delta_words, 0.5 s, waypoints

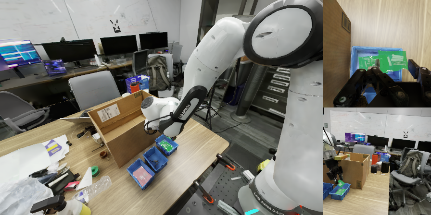R 20 605 504, 30 93 21, 68 -5 -73, 55. Camera 738, -3 59 81, 100 5 0

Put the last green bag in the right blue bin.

R left 22 down 49 away 8 tipaway 6 cw 2 tipright 3 close 40
